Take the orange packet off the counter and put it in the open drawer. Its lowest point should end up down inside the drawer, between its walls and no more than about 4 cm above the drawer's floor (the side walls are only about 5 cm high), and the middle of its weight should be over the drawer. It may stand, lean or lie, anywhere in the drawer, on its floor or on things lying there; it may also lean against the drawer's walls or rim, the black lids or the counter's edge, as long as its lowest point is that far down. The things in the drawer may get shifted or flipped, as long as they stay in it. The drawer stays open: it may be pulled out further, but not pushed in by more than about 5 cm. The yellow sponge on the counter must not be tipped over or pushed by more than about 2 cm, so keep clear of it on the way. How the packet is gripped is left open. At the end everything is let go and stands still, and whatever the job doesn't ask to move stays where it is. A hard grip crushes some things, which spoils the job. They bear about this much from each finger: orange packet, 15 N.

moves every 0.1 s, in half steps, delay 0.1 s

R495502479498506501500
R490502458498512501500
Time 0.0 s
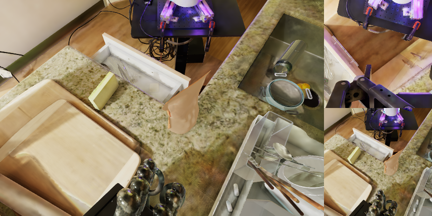C563 R530554413494598519596501527089e528485517

R478504420496528501500
R468504388494540502500
R459502353492558503500
R456504331492572503500
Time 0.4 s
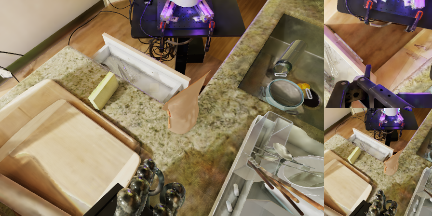C563 R528555404495599516599503516089e528483511

R456504321490582502500
R458506317491586501500
R459504319490588502500
R460502320490590502500
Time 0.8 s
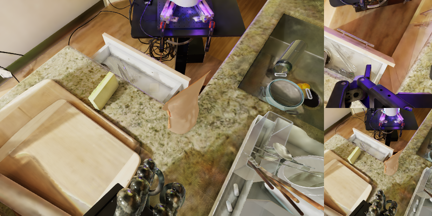C563 R521556381498599511597505477089e530478492

R461502318488588501500
R460502313488588501500
R460506313488582501500
R460512313488576501500
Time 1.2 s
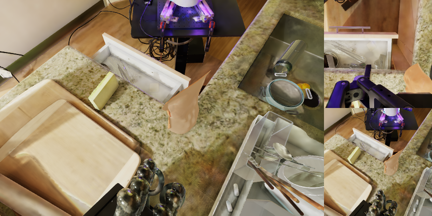C563 R514558354499600504575503434089e528479470

R465520327493556500500
R467526340494540499500
R471528364499524498500
R474528382499516498500
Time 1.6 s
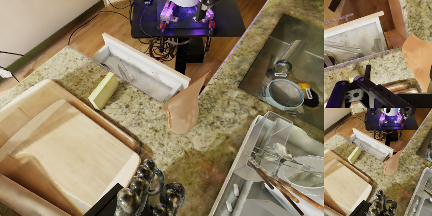C563 R510562335498600501560502420089e526483453

R478522408499510498500
R482516429500506497500
R488504455
R493496473
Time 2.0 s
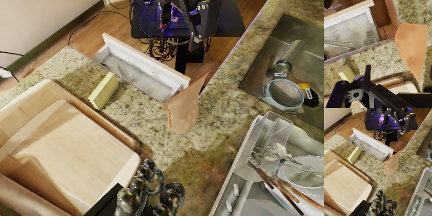C563 R507567322498600500557501418089e524489441

R498490487
R498488494
R499490496
R500496497
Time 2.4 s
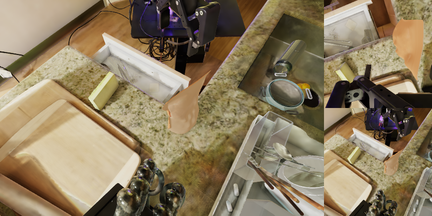C563 R506566320499600500556501417089e523491438

hold
R503504500
R503504500
hold
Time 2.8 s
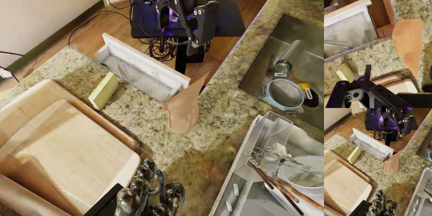C563 R506566319500600501555501417089e523491437

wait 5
R508508490501500502500
R517520479502498503500
R530538462506496505500
R538556447510494510500
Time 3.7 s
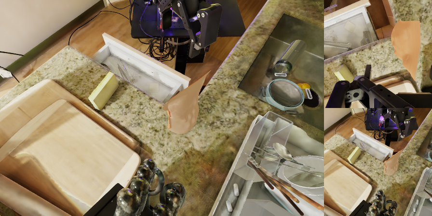C563 R509567318500600501556501417089e524493435

R537574440515494514500
R531584439516492516500
R519588450513494515500
R509584460510494515500
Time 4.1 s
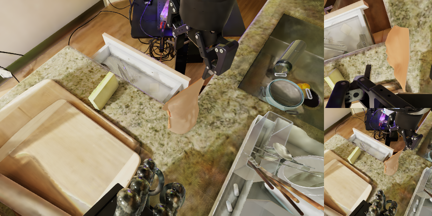C563 R515577312497600507558508419089e525499427

R496570473506496513500
R491556484504498509500
R489540491501498509500
R489530491499498508500
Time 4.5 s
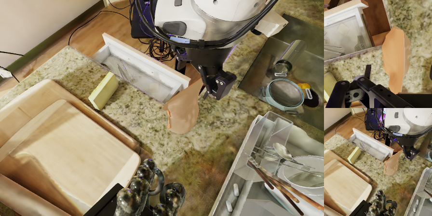C563 R516589310495599512559513420089e526506421

R489516491496498508500
R489510491496498508500
R488506494496498508500
R489504495499498508500
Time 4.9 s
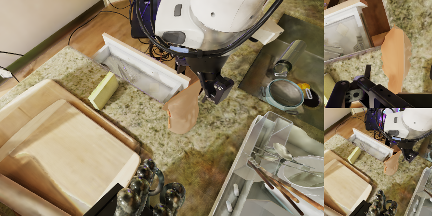C563 R516591309495599512558513420089e526507420

R489504495499498508500
R489506495499498508500
R492506496497498507500
R496504498
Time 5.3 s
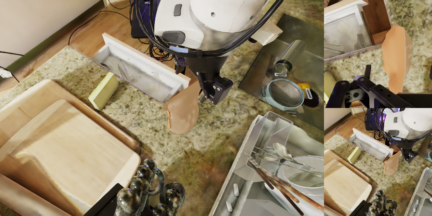C563 R515591309493599512559513420089e526507420

hold
hold
hold
R500498503
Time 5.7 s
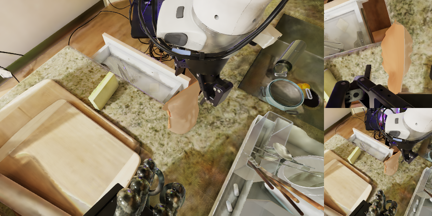C563 R515592308491599511559514420089e526507420

R500498503
R500498503
R501498504
R501496504
R501496504
R501496504
R501496502
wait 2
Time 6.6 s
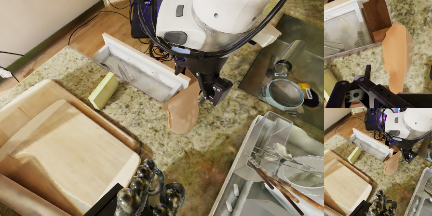C563 R515591309491599511559514420089e526507420

hold
hold
R500502500500500500460
R500502500500500500460
R500502500500500500460
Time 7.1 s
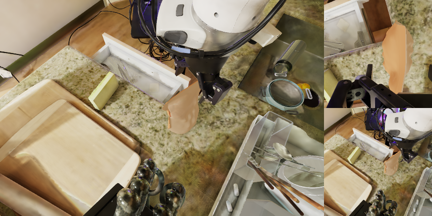C563 R515591309491599511559514420080e526507420

R500500500500500500460
R502500499500500500460
R502500499500500500460
R502500499500500500460
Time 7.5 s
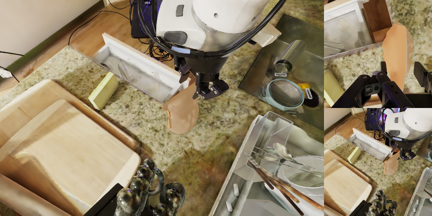C563 R515591309491599511559514420043e526507420

R502500499500500500468
R502500499500500500477
R502500499500500500487
hold
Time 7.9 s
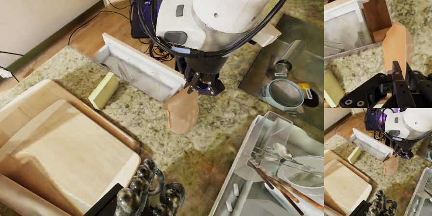C563 R515591309491599511559514420009e526507420

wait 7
R499490498
R499482498
R499470498
R498456501
R500454503
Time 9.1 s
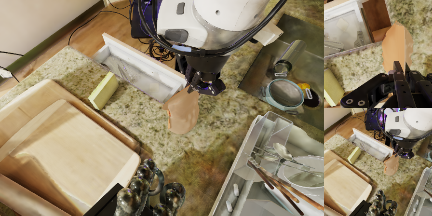C563 R515589308491599510559513420007e526506420

R499456506
R499468506
R499482506
R499490506
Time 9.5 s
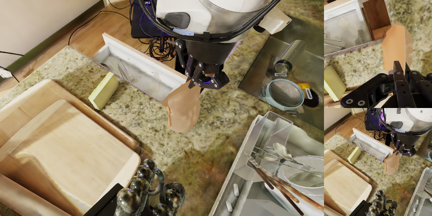C563 R515585308491599509559513420007e526506421

R499494506
R499494506
R501494504
R500494503
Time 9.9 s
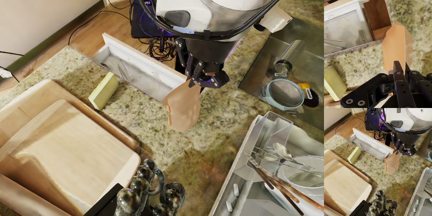C563 R515585309491599510558513420007e526505421

hold
hold
R500502497
R499504496
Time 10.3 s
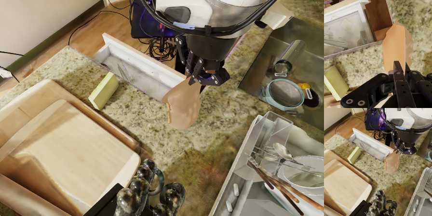C563 R515583309491599511558514420007e526505421

R499504496
R499504496
R500504497
hold
hold
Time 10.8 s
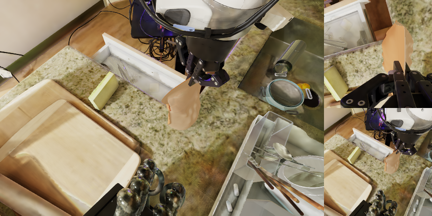C563 R515584309491599511558514420007e526506421

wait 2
R496500515500508500500
R493500529500516500500
R491500553500532500500
R488500577499546498500
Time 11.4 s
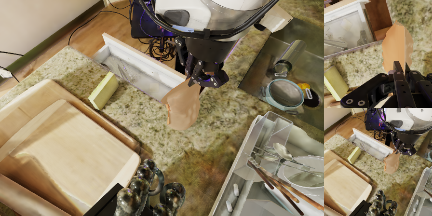C563 R514584310491599512555515418007e526505422

R490496590499558498500
R490494597496564498500
R493494598496566498500
R494496597496566498500
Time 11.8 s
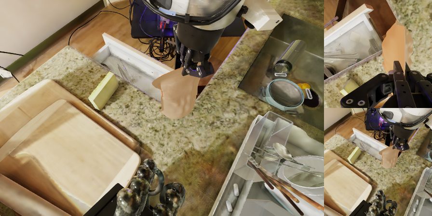C563 R512584318494599515535516408007e526500426

R493500595496566498500
R492502591494568499500
R487504587494568499500
R486506585494568499500
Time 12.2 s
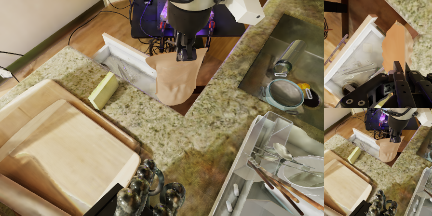C563 R509584328498599516506516401007e525494434

R481506584494568499500
R479508583494568499500
R471508581494568499500
R467510579493568497500
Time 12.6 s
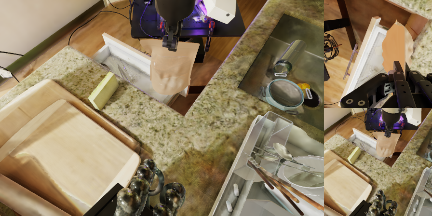C563 R505585336502599516476516404007e525489441

R456516580493568497500
R444520580493566497500
R436546579495550496500
R433568576495532496500
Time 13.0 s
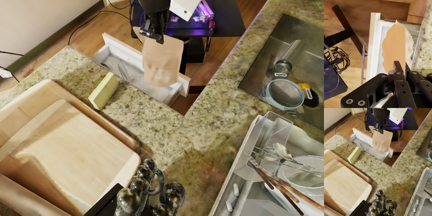C563 R496587345505599514449515415007e523486447

R447596561495520496500
R463612545496512498500
R483616529496506498500
R491614516496504498500
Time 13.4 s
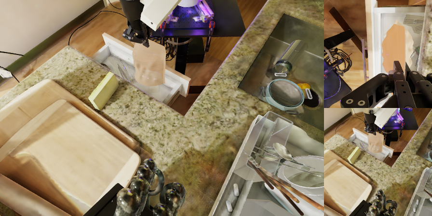C563 R487599352507599513441515420007e521486447

R496604508495504496500
R496594505495504496500
R496578505496504498500
R498566504496504498500
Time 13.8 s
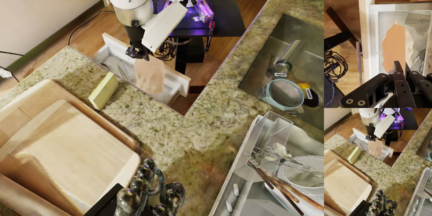C563 R486615353507599513441515421007e520489441

R499550506496504498500
R501538504495502496500
R502524506493502497500
R502514506493502497500
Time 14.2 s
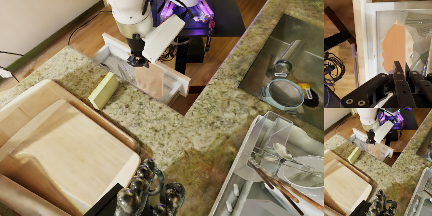C563 R485621352507599514441515421007e520492437

R503508508496504498500
R504504509496504498500
R504504509496504498500
R504504509496504498500
R504504509
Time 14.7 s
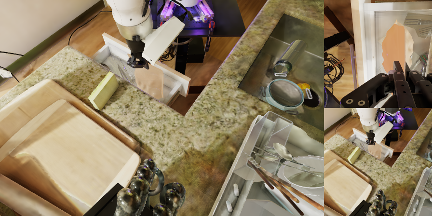C563 R485622352507599513441514421007e520492437

R504502509
R504498509
R506498508
R505498507
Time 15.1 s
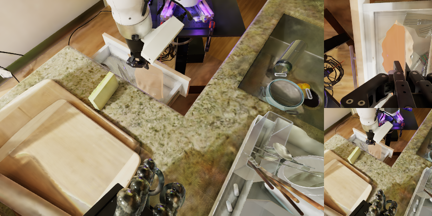C563 R485622353508599511440514421007e519491438

R505500504
hold
hold
hold
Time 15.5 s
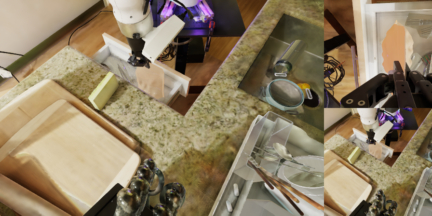C563 R486622353508599511440514421007e519491438

hold
R499498498500500500540
R499496498500500500540
R498494497500500500540
R498492497500500500531
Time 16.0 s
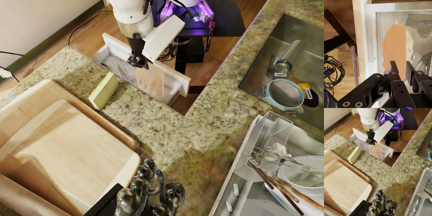C563 R486622353508599511440514421023e519491438

R497480495500500500522
R495466496500500500513
R493442493500500500505
R491422494
